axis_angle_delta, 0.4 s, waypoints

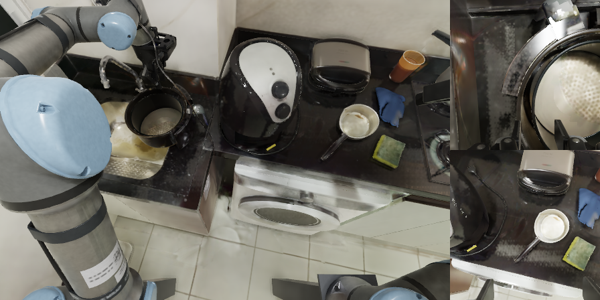R 372 -403 426, 47 1 -88, 2 -100 0, 88. L 682 225 136, -9 -9 -99, -96 27 6, 38. Camera 89 -4 773, 45 0 -89, 0 -100 0

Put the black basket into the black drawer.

left position: -2.0 -8.1 -1.2; rotation: 0.07 -0.15 -0.99 36.3; gripper: 3.8
